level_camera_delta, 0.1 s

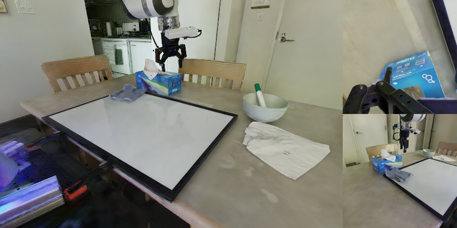R 4 171 815, 8 99 6, -86 10 -50, 88. Camera 304, 0 44 90, 100 0 0

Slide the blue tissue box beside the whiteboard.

R499507492503502503500
